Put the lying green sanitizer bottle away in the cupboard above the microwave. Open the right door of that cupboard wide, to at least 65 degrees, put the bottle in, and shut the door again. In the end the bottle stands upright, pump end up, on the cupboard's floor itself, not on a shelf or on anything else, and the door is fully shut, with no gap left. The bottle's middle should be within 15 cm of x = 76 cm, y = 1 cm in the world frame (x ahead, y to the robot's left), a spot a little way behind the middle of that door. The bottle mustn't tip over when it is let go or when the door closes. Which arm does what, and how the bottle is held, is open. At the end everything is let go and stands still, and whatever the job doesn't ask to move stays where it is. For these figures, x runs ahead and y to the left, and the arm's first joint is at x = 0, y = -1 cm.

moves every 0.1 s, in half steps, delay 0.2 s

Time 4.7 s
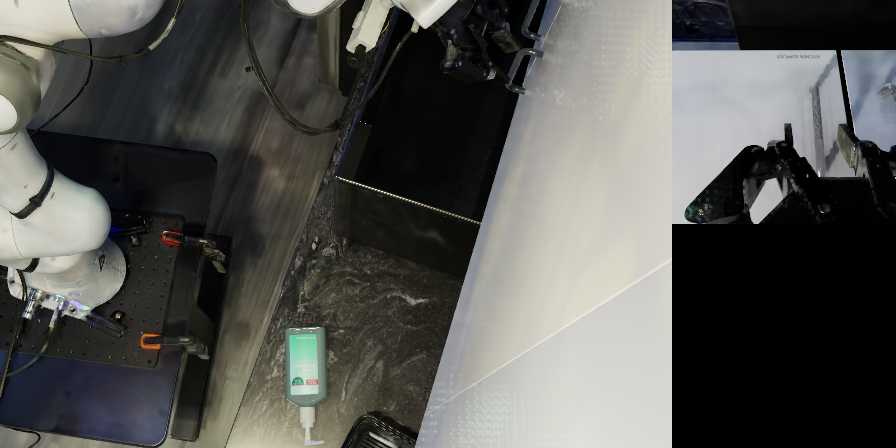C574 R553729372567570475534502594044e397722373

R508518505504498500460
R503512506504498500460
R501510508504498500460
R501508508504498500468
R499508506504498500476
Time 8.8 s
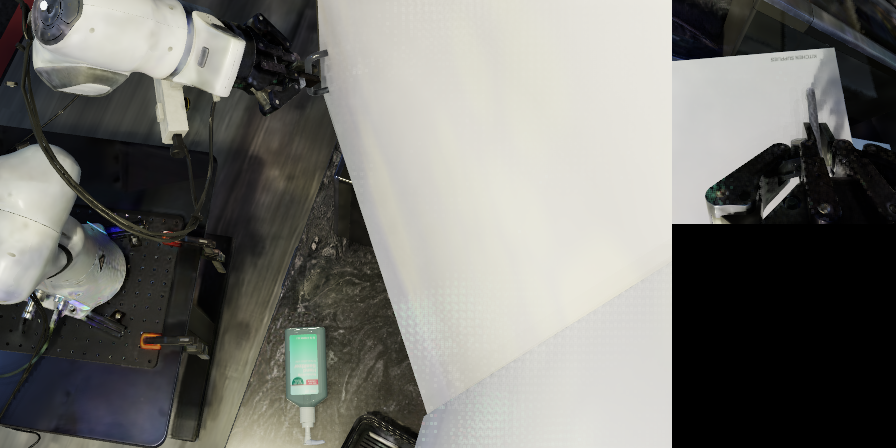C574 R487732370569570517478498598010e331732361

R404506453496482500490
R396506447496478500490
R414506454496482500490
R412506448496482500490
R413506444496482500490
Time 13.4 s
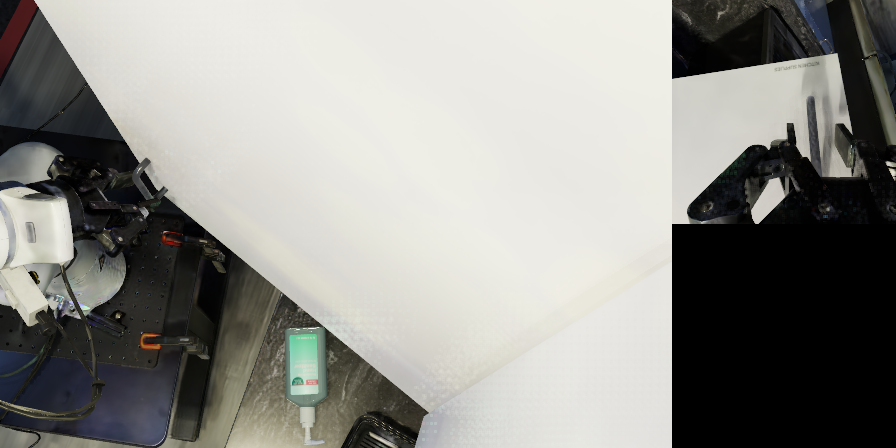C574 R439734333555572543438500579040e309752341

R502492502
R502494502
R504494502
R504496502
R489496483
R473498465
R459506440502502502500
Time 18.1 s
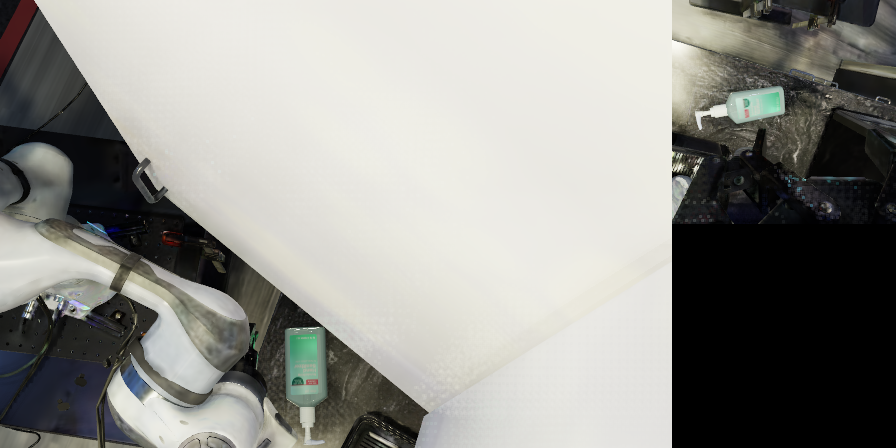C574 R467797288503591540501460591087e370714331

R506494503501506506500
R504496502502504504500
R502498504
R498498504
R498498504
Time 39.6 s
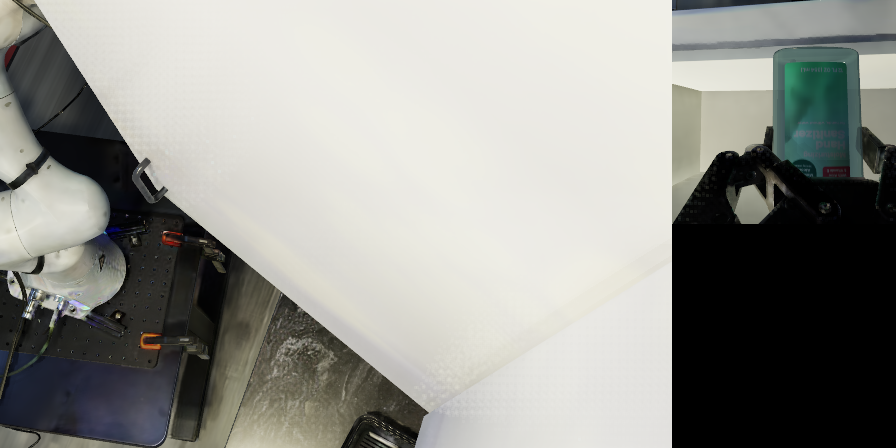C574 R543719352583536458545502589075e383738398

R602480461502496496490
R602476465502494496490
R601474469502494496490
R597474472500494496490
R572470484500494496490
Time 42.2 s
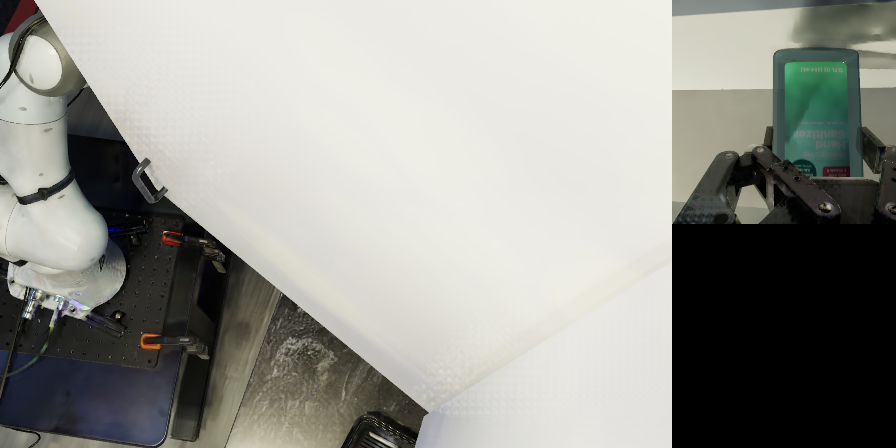C574 R575723336584534458545501590075e413737386

R500508504
R498508504
R498508504
R500504502502500500514
R500500500502500500513
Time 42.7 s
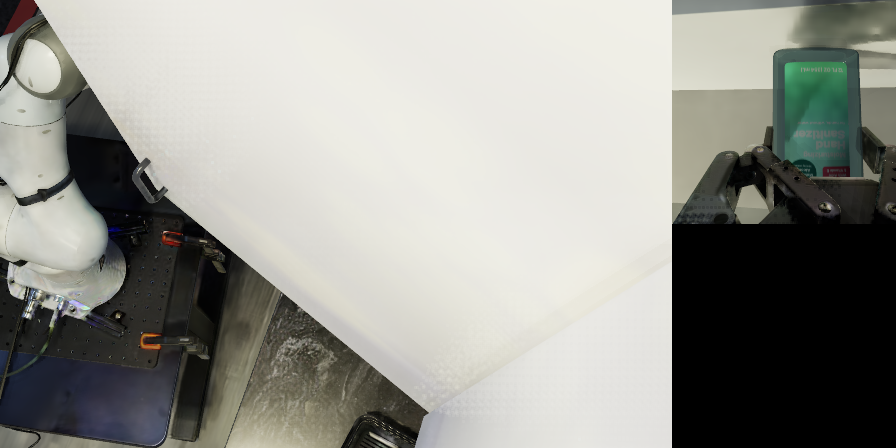C574 R576723336584535459544501590075e413736385

R483498509502500502513
R467494515500500500508
R440484525
R417480529
R417478525
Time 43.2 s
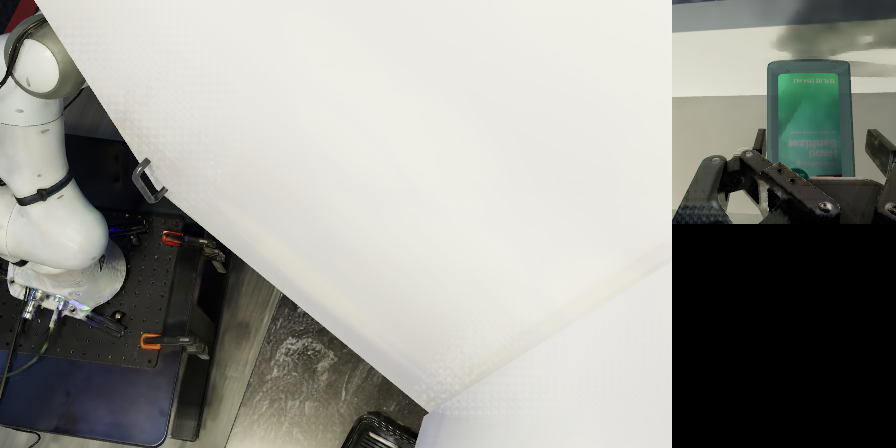C574 R574726339584536460543500590088e411735386

R412478524
R408478522496504500500
R400476521496506500500
R417474511494508497500
R413474512494508499500
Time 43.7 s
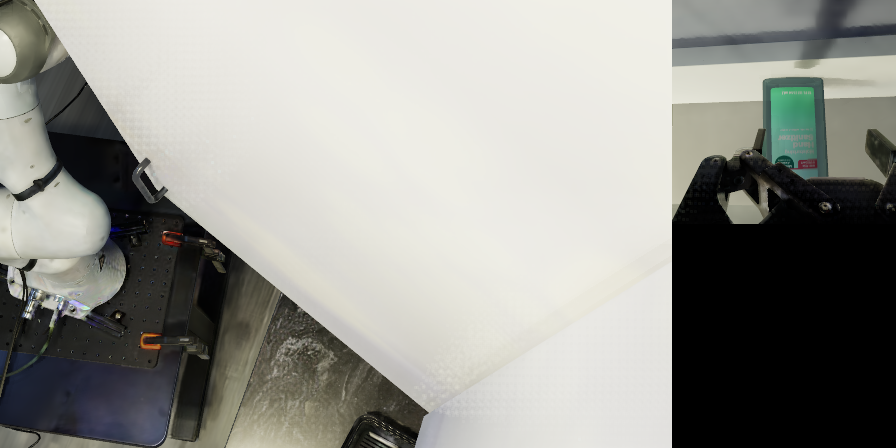C574 R560726348585538463541498591088e396733391

R406472514494508501500
R396470519496510502500
R413466512496508500500
R408466516496508500500
R402468517498508502500
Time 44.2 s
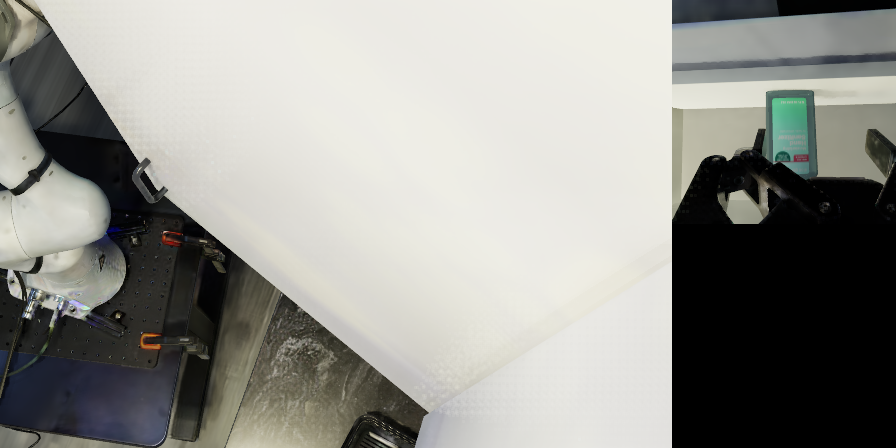C574 R549726353584540463541499591088e385734394

R392466520498510502500
R408464516498508500500
R406462520500508498500
R400466521500508500500
R389466524502508500500
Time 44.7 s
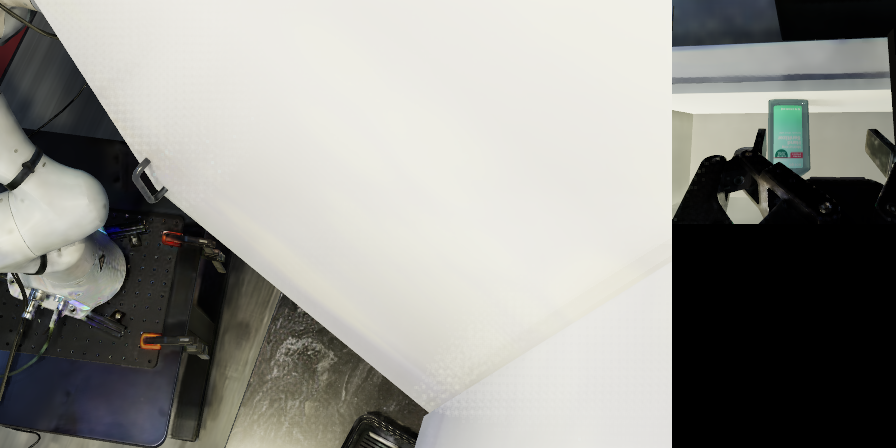C574 R536726359582544463541501591088e373737398

R406464520500508498500
R404462522500508498500
R400464523502508498500
R393464525502508500500
R406464520502506498500
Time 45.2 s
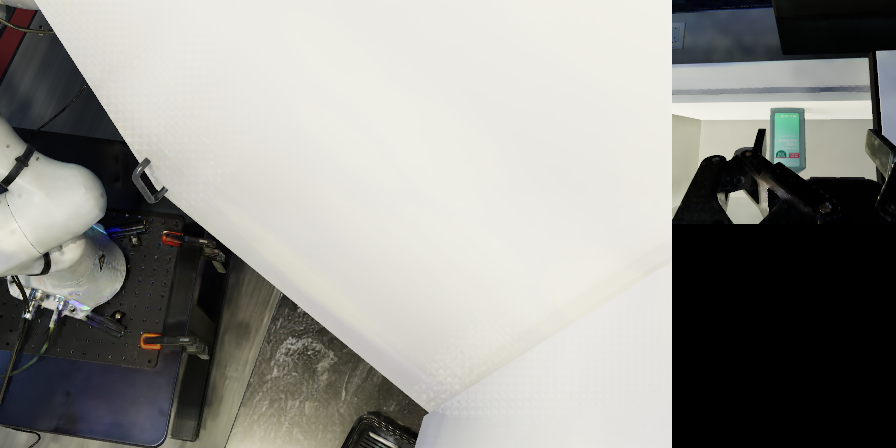C574 R524726365580547463541501591088e363741400

R410464518500506498500
R419466513500506496500
R425466511500506496500
R431464508500506496500
R437464506500506496500
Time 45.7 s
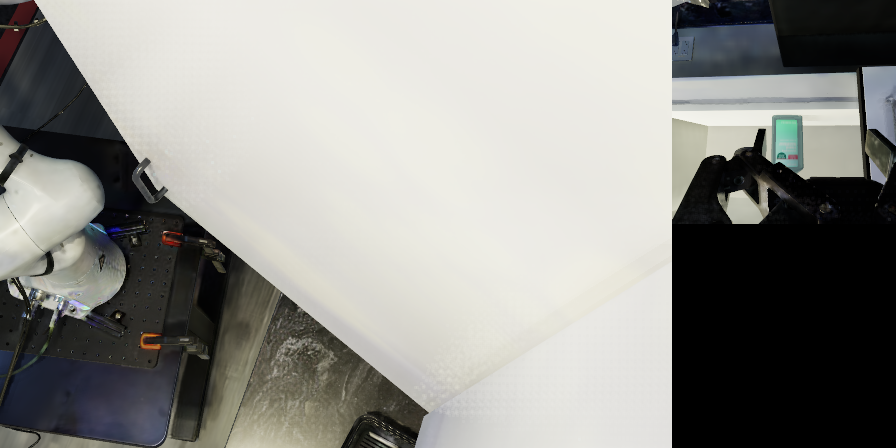C574 R512726370578550463542501591088e354745401

R441464505500506496500
R446466503502506496500
R447466503502504496500
R449466504500504496500
R449466504501504494500
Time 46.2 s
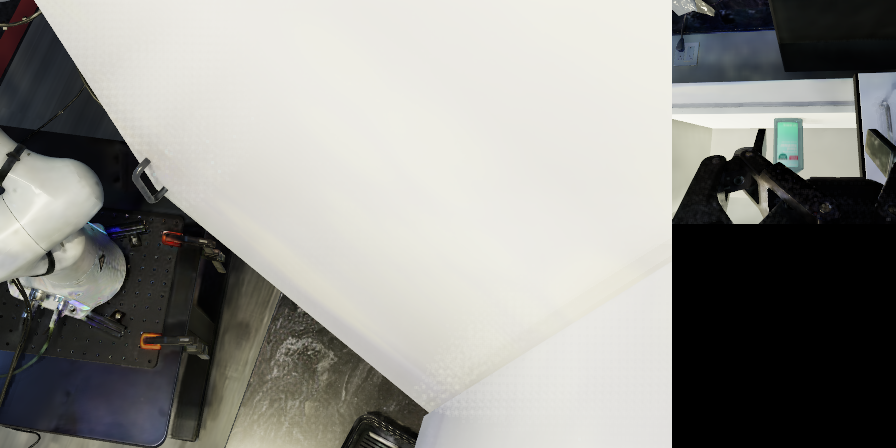C574 R507726373577551463542502591088e350748401

R454466502501504494500
R458466498501504494500
R462466497501504494500
R466466495501504494500
R466466495501504494500
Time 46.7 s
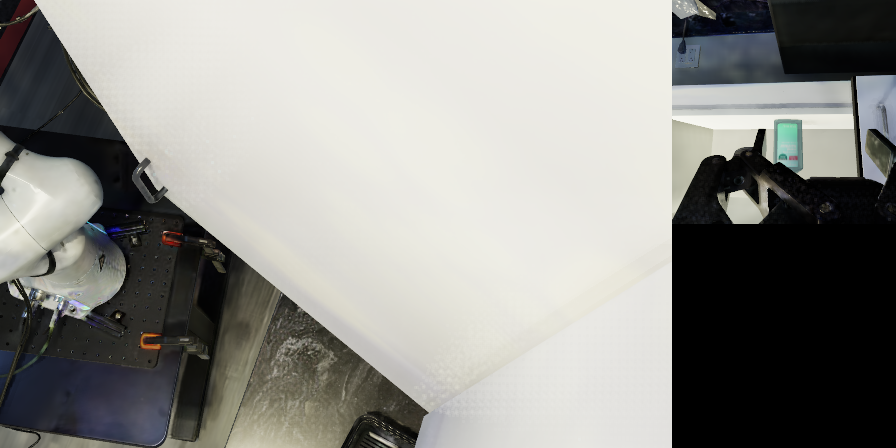C574 R504726374577552463542502591088e348749401

R468466497501504494500
R472472500
R480482502
R492492503
hold
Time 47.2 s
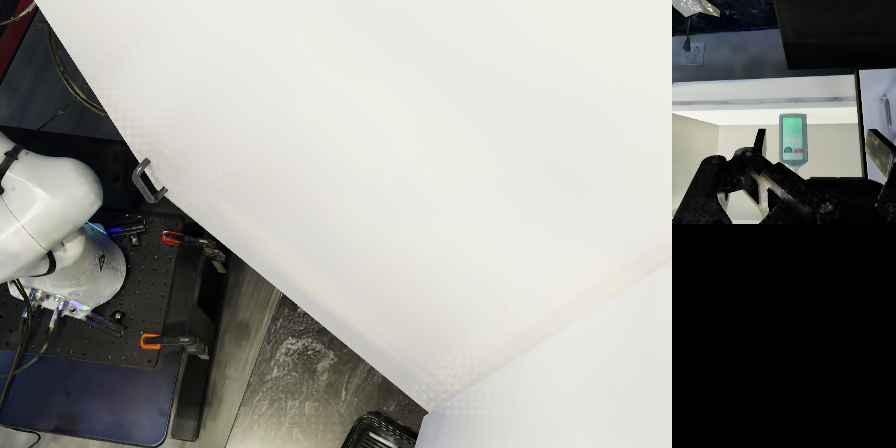C574 R501722373578550462544501590088e347751402

R504502500
R506502499
R506502499
R506502499
R506500499
R506500501
R506500503
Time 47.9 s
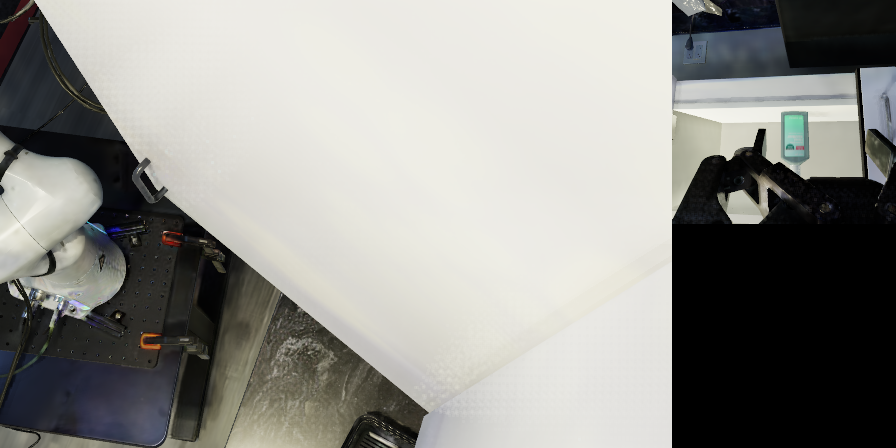C574 R499722373578549461545501590088e346752402

R506500505
R506500505
R504500504
R504498502
R504498502
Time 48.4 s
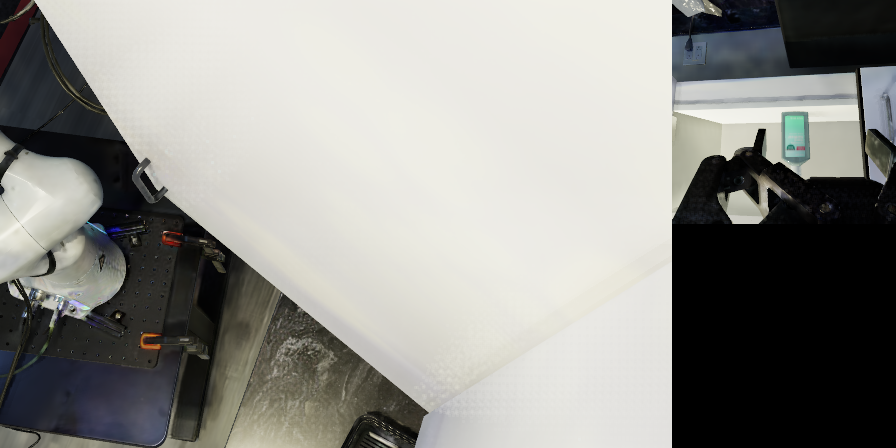C574 R500722373578550462544500590088e346752402

R504498502
R504498502
R504498502
R504498504
R502498502
R502498502
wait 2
R472490502505500510460
R444482503510500521460
R423476503513502529460
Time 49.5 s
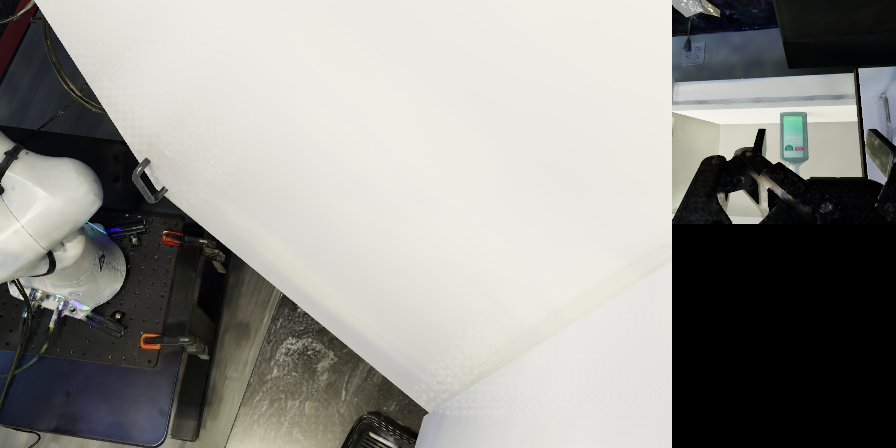C574 R500722374578550462544500590086e346751402

R407468504517502534460
R399470503519502538460
R403472501517502536460
R402472499517502538460
R400472499517502540461
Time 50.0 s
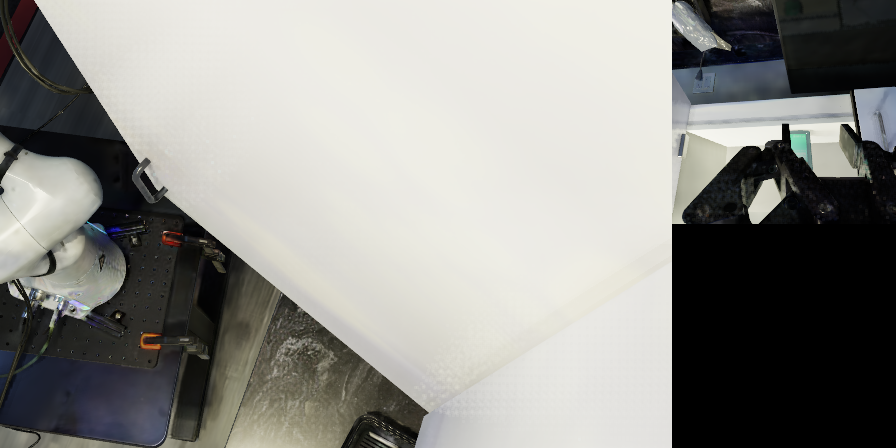C574 R487718375568565467545499589044e346748399

R404474497515502537471
R402470495515504537480
R400470495517504538489
R404472493515504535500
R401472487515504535500
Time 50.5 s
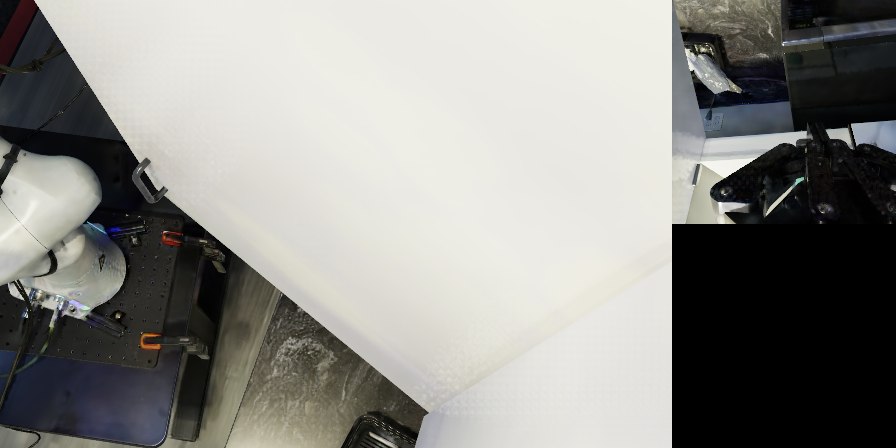C574 R469713377551583476544499590000e347739391

R397476483515502535500
R409480480511502529500
R408484472510498527500
R405488461508494525500
R415492462506494521500
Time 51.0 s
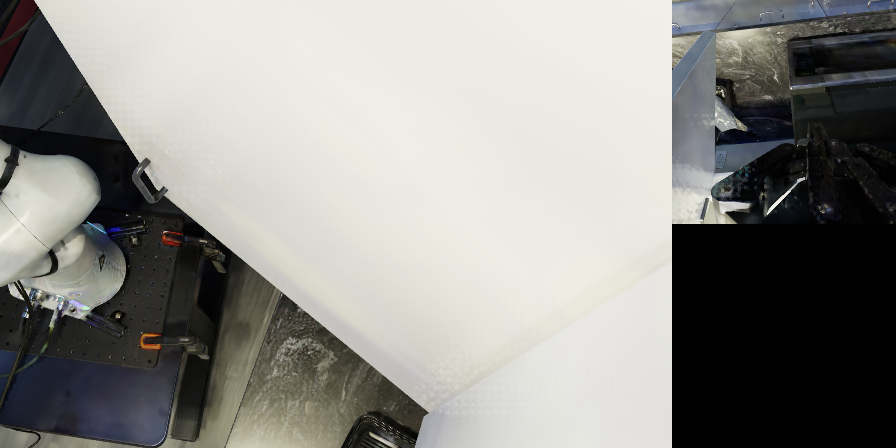C574 R455710376536592485542498591000e349732384

R416498452505490516500
R415506442503486516500
R423510443501486514500
R423520435499482510500
R426528427497480506500
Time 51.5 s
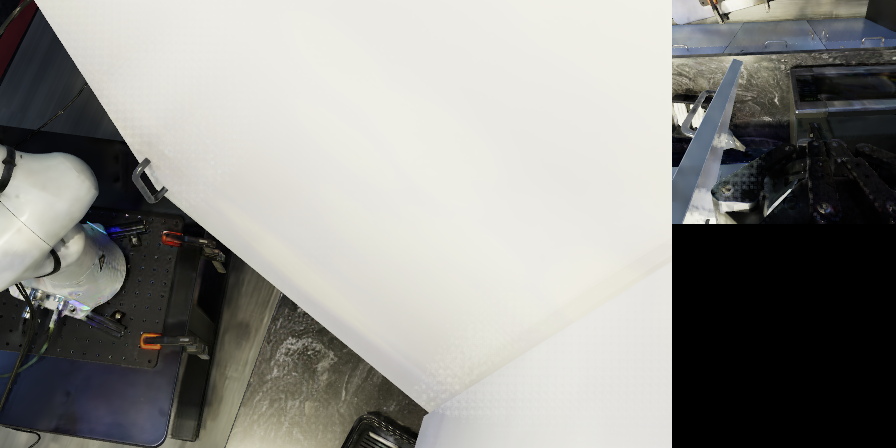C574 R441708369528596493533497594000e346729377

R426534425498480504500
R427542419496478500500
R427548415496476498500
R432554410495474493500
R450546427495482493500
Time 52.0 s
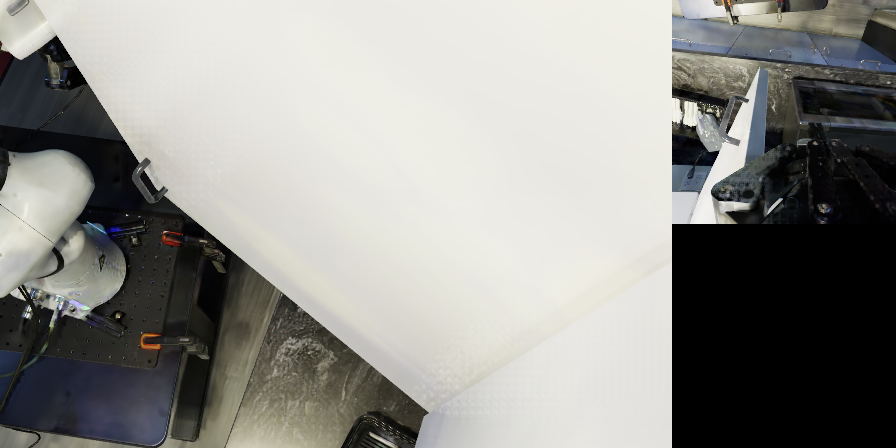C574 R432710358528596499517497599000e339731372

R460550426495480491500
R467554421495478488500
R469556415495476488500
R474562407497476486500
R482566404497474484500
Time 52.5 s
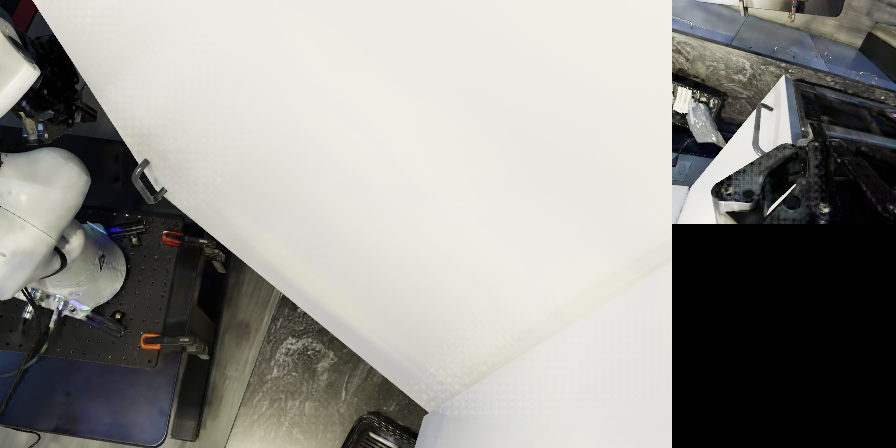C574 R426714347532595502502497600000e330735369

R489562419497478486500
R503566422497478484500
R515568423498478482500
R516564431497482486500
R526566434499482486500
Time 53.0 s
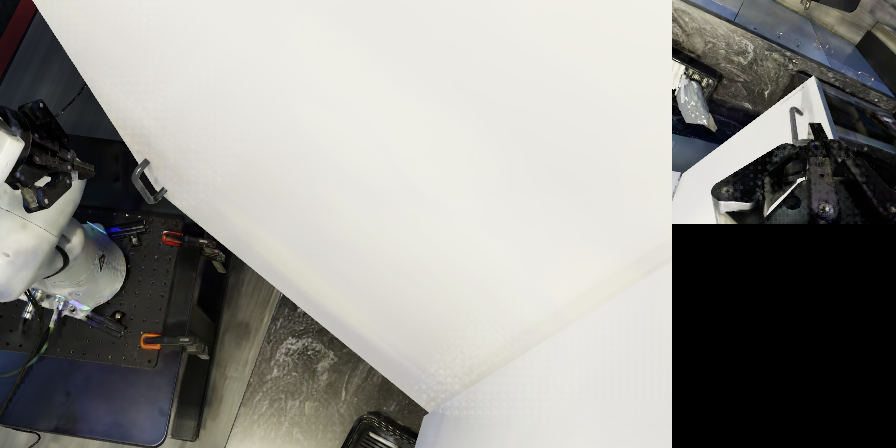C574 R426721331542590510484497599000e322740364

R538566437499484484500
R541564443499486484500
R551566448501486484500
R558566453501488484500
R566566456504488482500
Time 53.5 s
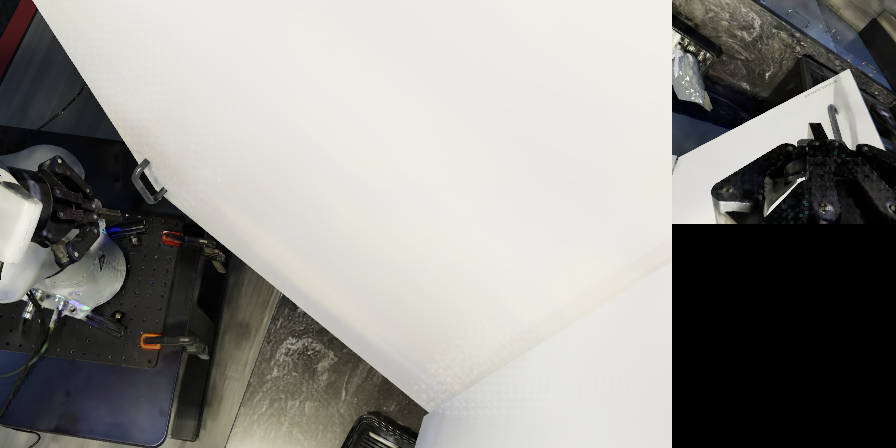C574 R434728320550585515474498596000e319742359

R549554472503490488500
R554552475505490488500
R562550475505490486500
R577552471507490485500
R564550480507490489500
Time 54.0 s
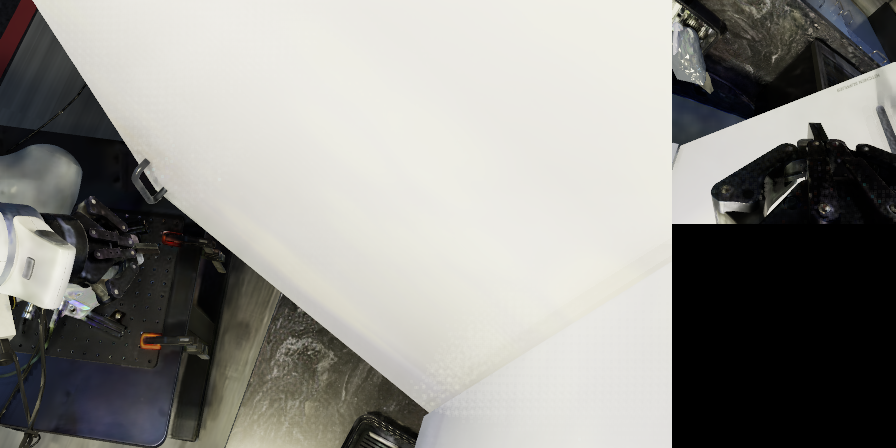C574 R443735313556581518469500595000e318741355

R568552480509490489500
R572552478509488487500
R576552477509488485500
R566548482509490489500
R559546487507490491500
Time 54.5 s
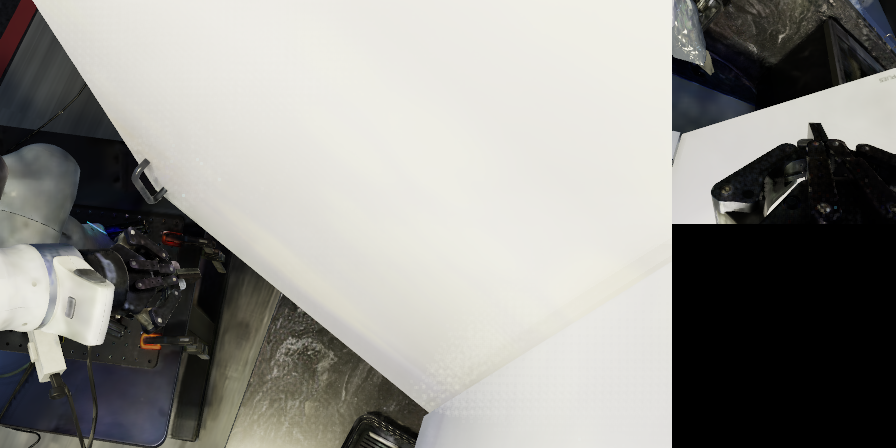C574 R457741306564574523465501594000e320738350

R553540491507490491500
R547538494505492492500
R541536496507492493500
R534534499505492494500
R530532503505492494500
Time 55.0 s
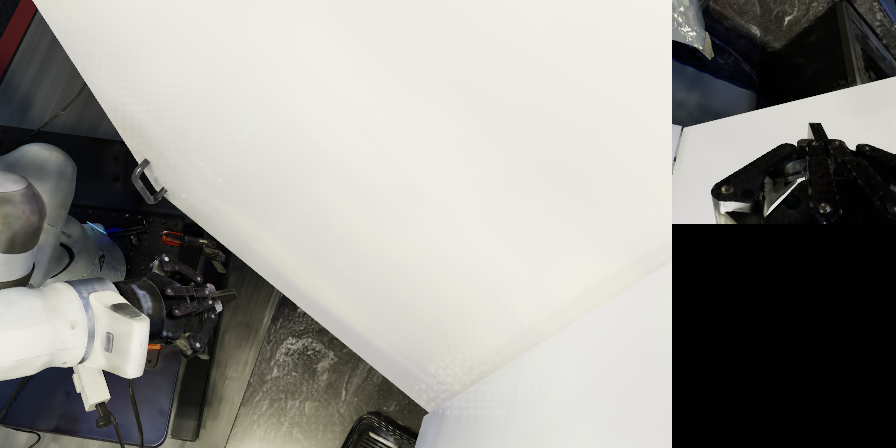C574 R466745301567569527462501592000e324734344

R526530506504494496500
R523528508504494496500
R521528508504494496500
R521528508506494497500
R519526510506494497500
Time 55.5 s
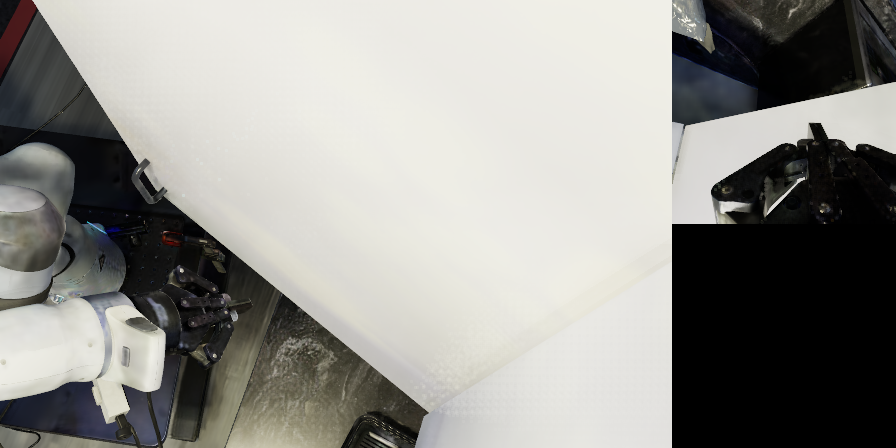C574 R470747299568567528460502592000e325732341

R515524511504494498500
R511522515504494498500
R507522517
R507520517
R505520514
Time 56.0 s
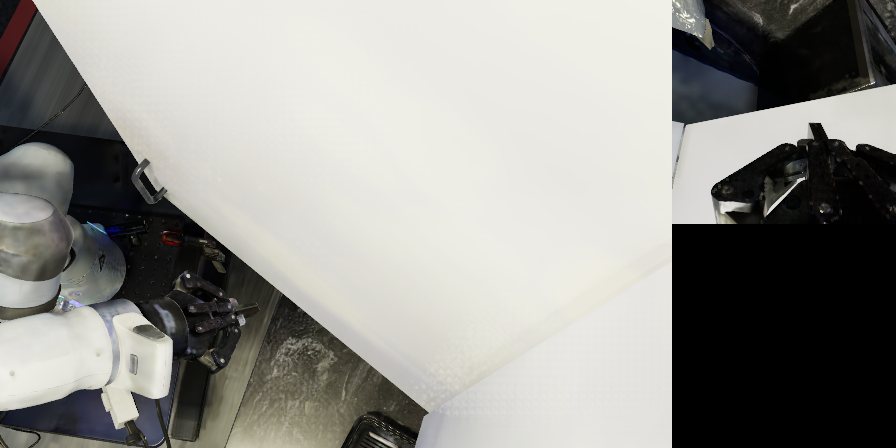C574 R472748298569566530459501591000e326732340

R505518514
R501512510
R499506508
R496500504
R496496502
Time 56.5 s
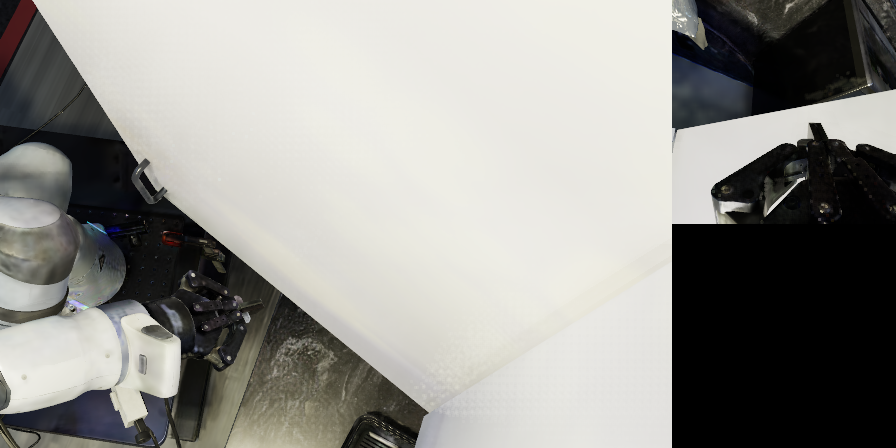C574 R473751300568566532458500591000e326732338

R496496502
R496498502
hold
hold
hold
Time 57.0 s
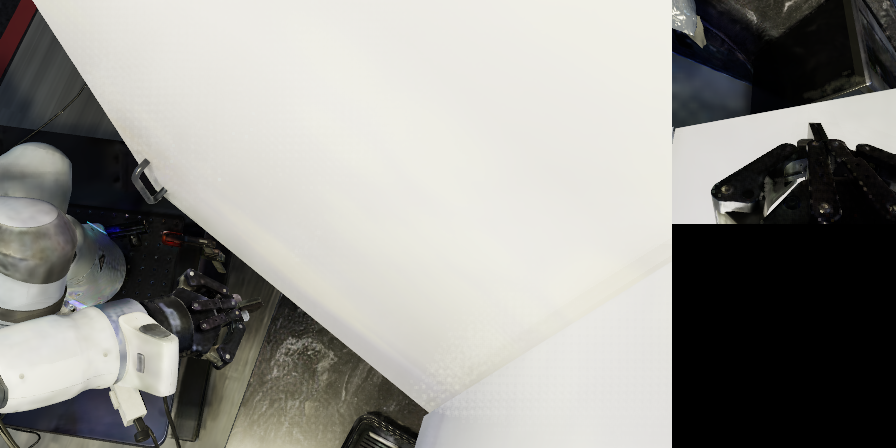C574 R473750301569565532457500590000e326732338

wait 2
R520500520
R538500544500504502500
R538500544
R550502553500510504500
R559502557500516504500
R565502562502520504500
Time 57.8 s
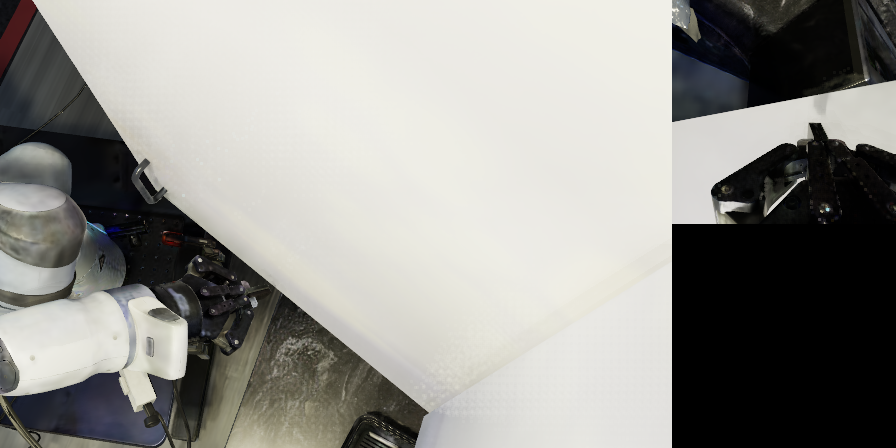C574 R477750306569565532458501591000e326732339

R578502571502522504500
R584504570502524504500
R585504564502524504500
R588504554504524504500
R590506546504524504500
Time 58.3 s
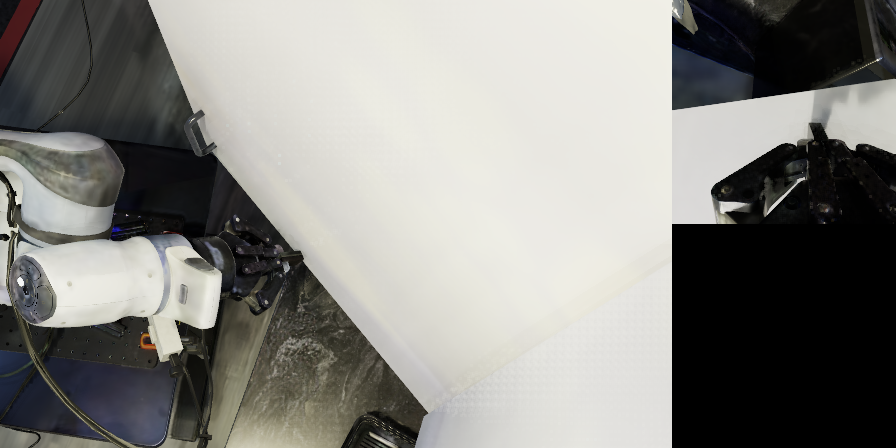C574 R487750317573564524467502594000e329729342

R591506538502524504500
R597502533502524504500
R604498529502524504500
R608496526504524504500
R615496520504524504500
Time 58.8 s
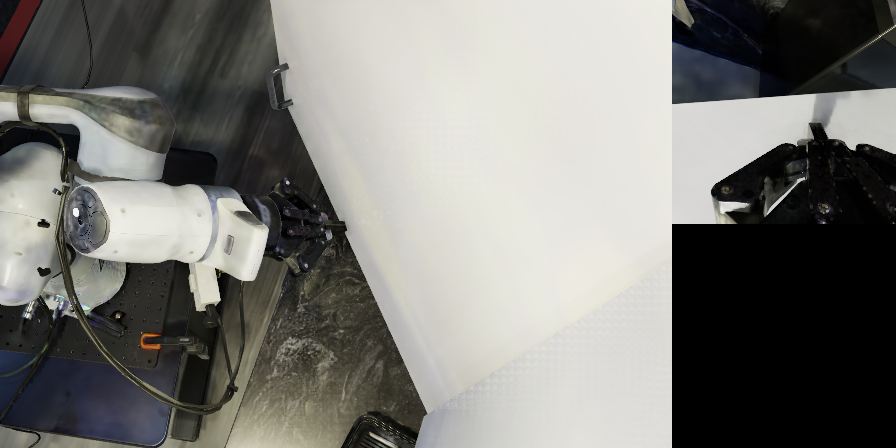C574 R502751327575564514481502598000e340723346

R621496515504524504500
R620496511502522504500
R622496501500524504500
R625496495500524504500
R619496493500522504500
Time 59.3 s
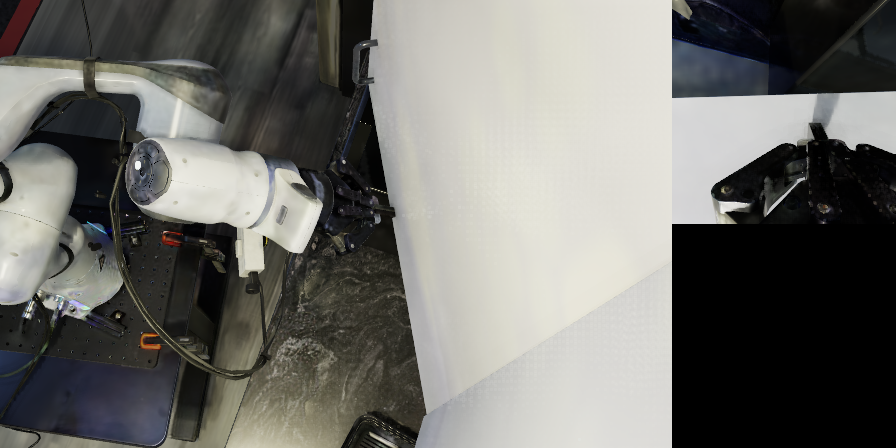C574 R519751331576565505494500600000e355717349

R609494490502520502500
R598494487502518502500
R583494487502516502500
R571494488500512502500
R561492491500510500500
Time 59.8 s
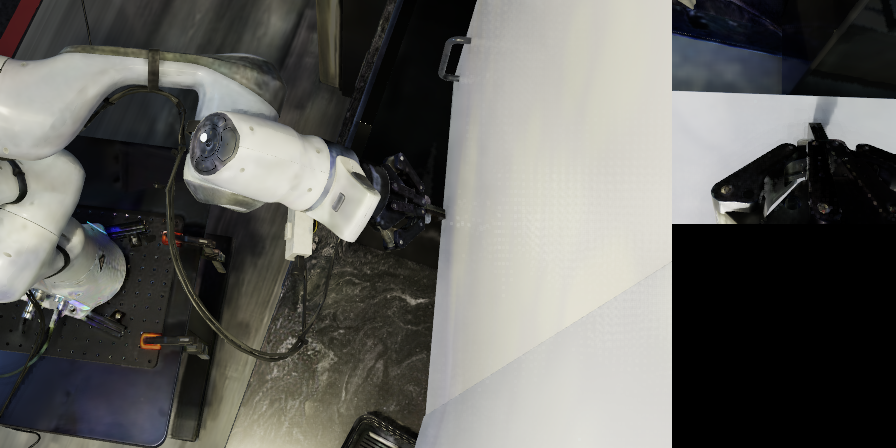C574 R534751329576565496505500600000e370714350

R551492492500510500500
R545492494500508500500
R541492494
R539494493
R539494493
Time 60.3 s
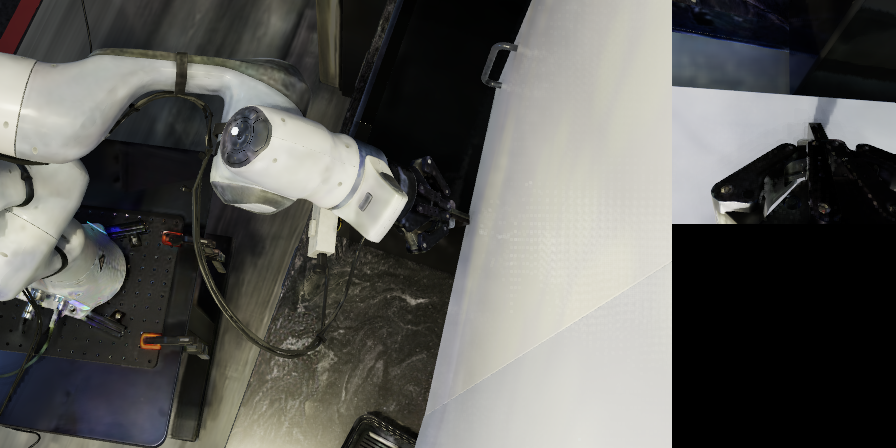C574 R540751328575565493509500600000e377714349

R537494495
R533494495
R526494496
R522494498
R520494500
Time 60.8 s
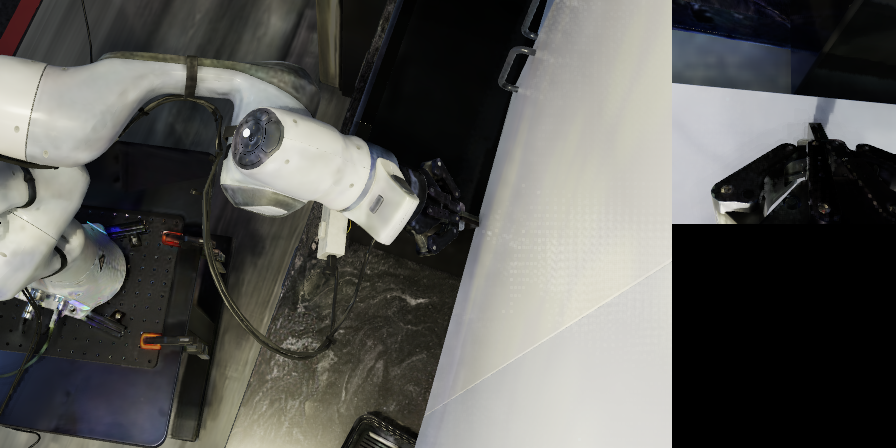C574 R543751327575565493509500600000e379714348

R518494502
R516494501
R514496501
R512498499
R487484509502500500540
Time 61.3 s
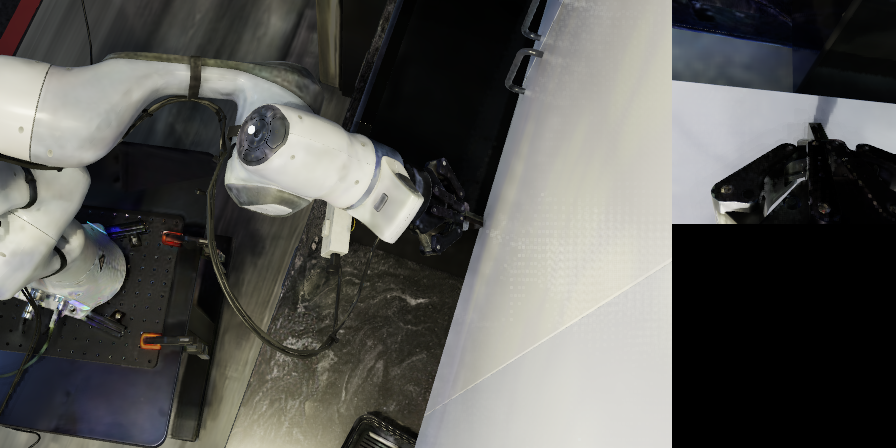C574 R544751327575565491511501599000e380714348

R462468517502500500540
R442458521502500500540
R417452525502500502540
R401456529504500504540
R395464529504500504540
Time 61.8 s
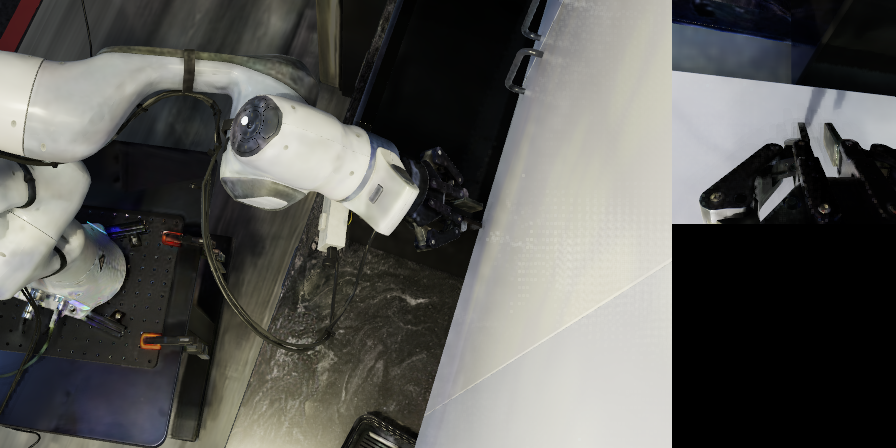C574 R543747328576564491511501599024e378714350

R408482524504498504540
R416492521504498504540
R424498517503498506533
R430500516503498506524
R436500514504496504515
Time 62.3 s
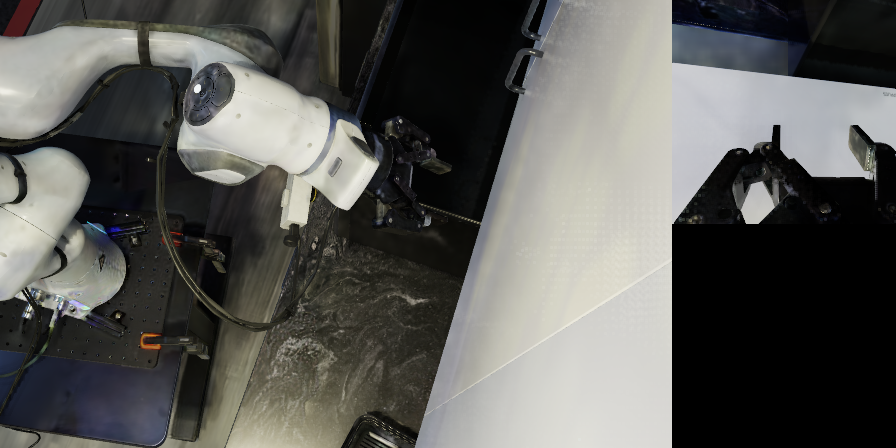C574 R531738333576564490512501599072e367715355

R440502515504496504507
R445504513504496504500
R449506513504496504500
R451506512504496504500
R451506512504496504500
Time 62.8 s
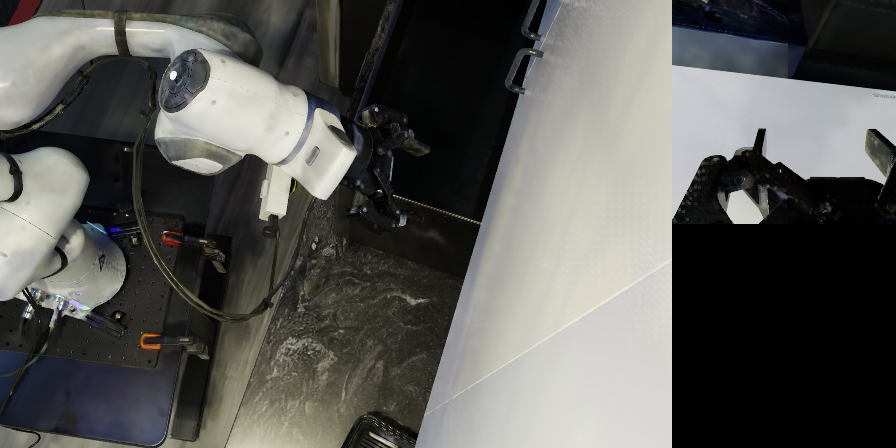C574 R526735334576564489512502599087e362717357

R453508512506496505500
R459510510506496505500
R463512509506496505500
R467514509506496505500
R469514507506496505500
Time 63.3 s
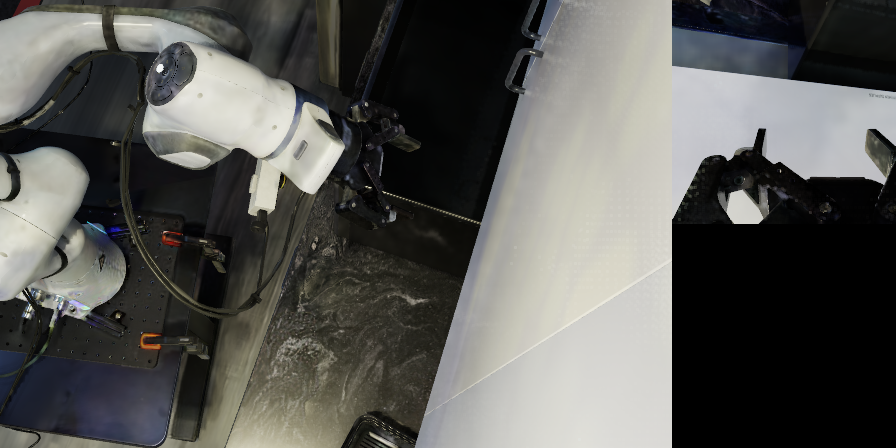C574 R523734335576564489513502599087e359718358

R469514507506496505500
R473510506502496504500
R480506504
R490504503
R498502502
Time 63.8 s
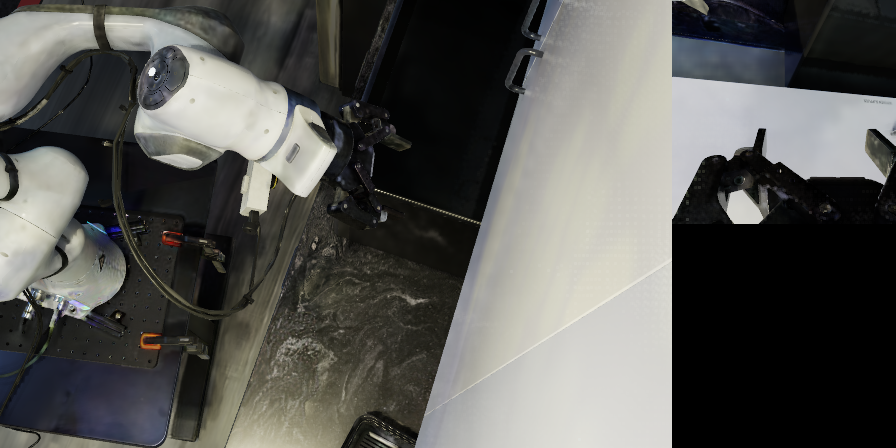C574 R520736335575566491512500599087e357718359

hold
R504502498
R506500499
R506500499
R506498499
R506498499
R506498499
R506498499
R506498499
R504498498
R504496498
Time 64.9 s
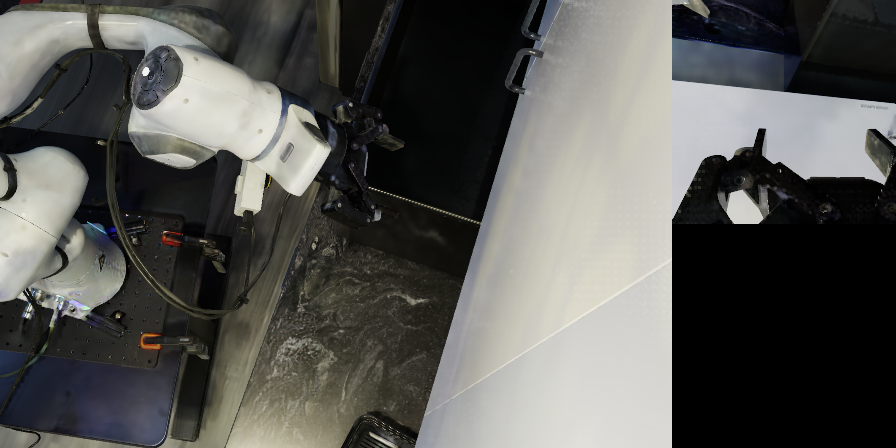C574 R519736336575566491511501599087e356719359

R504494498
R504494498
R502496498
hold
hold
hold
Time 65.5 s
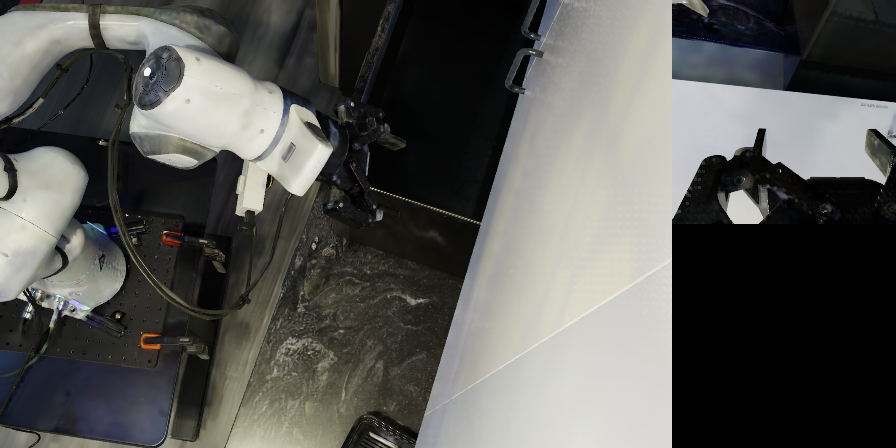C574 R519736336575566492511500599087e356718359

hold
hold
hold
hold
hold
